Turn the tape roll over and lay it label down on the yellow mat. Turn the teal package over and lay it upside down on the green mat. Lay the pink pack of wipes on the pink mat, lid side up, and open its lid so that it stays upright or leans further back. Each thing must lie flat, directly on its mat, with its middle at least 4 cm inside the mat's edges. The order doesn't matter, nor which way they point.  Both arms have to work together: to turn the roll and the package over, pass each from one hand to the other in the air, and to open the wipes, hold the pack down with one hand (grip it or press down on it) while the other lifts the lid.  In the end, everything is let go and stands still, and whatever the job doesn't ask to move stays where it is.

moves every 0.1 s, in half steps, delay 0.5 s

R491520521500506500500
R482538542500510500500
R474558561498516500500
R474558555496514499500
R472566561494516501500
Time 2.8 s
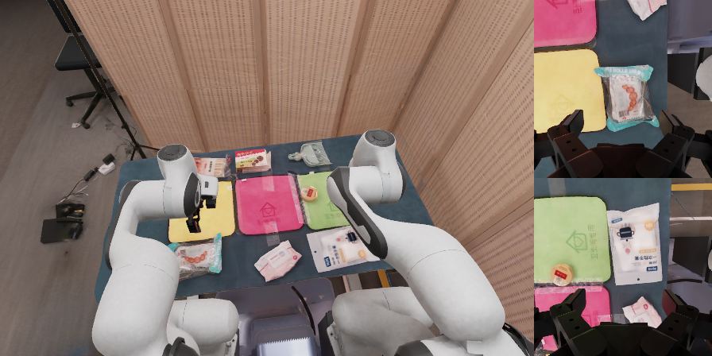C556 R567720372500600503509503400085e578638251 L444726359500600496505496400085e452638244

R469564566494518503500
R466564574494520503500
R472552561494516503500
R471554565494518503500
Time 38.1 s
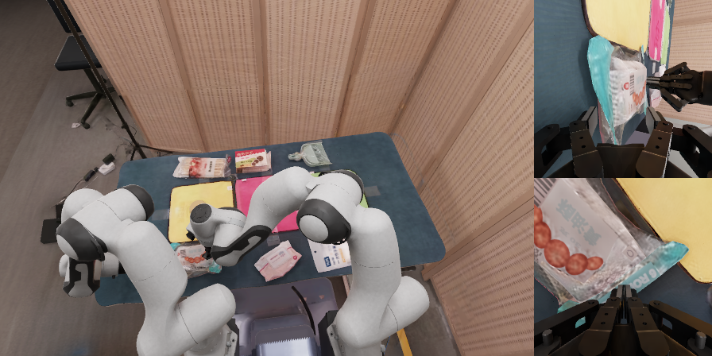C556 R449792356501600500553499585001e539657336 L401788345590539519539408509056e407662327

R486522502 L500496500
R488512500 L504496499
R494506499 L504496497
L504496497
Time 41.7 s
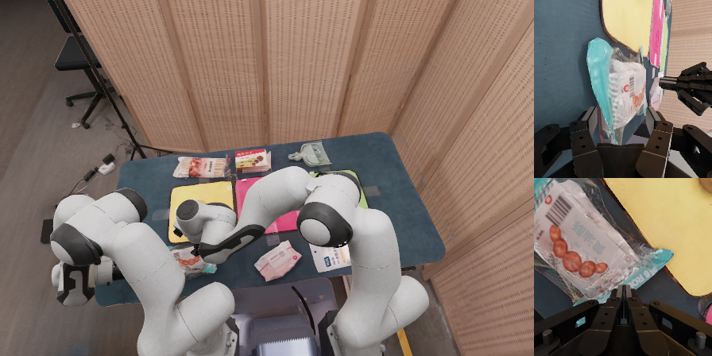C556 R440782357499600504550497586001e538656333 L396788342589538525537408511056e404663325

R496506497 L500504498
R498504500 L502504498
L502504498
hold
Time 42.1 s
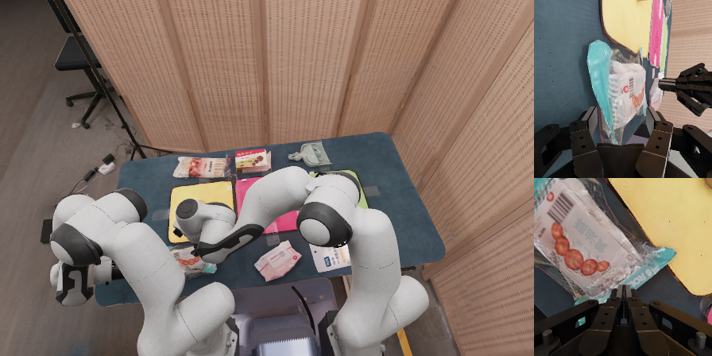C556 R441782356500600501549499587001e538656334 L395787342589539525537408510056e404663325

R502496500
R502496500
R502496500
R502496500
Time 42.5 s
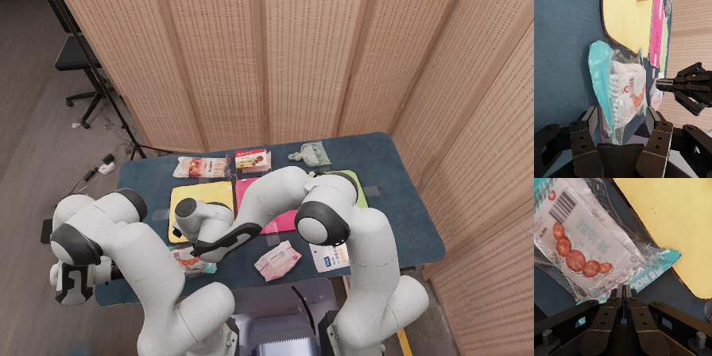C556 R440784356501600499548500587001e537657335 L395788342589538525537408511056e403663325

R504496501
R504496501
R504496501
R504496501
R504496501
R502508500
R502522500
R502534500
R500546500
R498544500
R496546501
R492544503
R489538507503500506499
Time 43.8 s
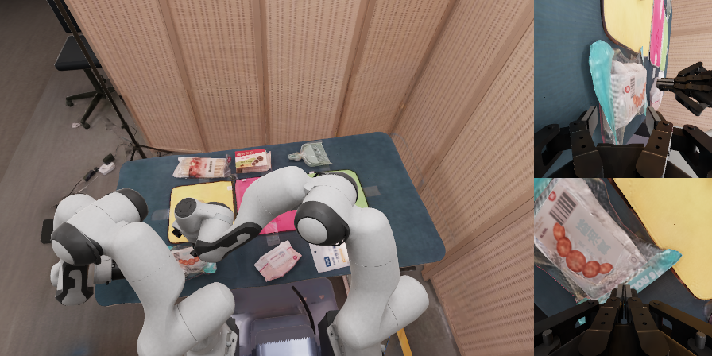C556 R440784356501600499548500587001e537658335 L395788342589538525537408511056e403664326

R487536506505500507499
R489536507505500507499
R489534505503500504499
R491534505
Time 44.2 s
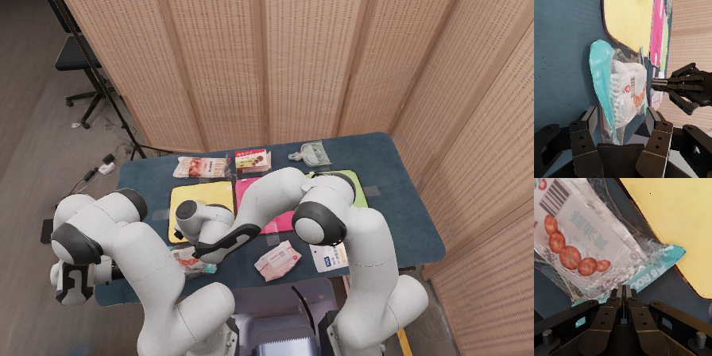C556 R441787355503600498548500587001e536659335 L395788342589538525537408511056e403664326

R491536505
R491536505503500504499
R489534505503500504499
R489530505503502504499
